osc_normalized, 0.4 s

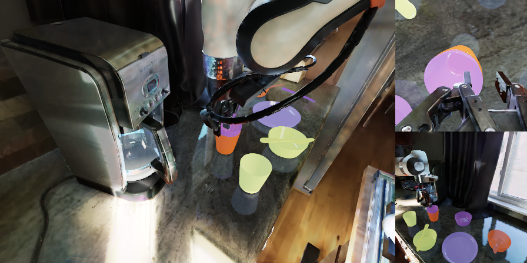R 510 143 111, -3 -11 -99, 9 99 -11, 37. Camera 286 526 446, 49 -61 -62, -76 -65 3

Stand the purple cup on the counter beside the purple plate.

[0.000, 0.004, -0.027, 0.004, -0.006, 0.002, 0.99]
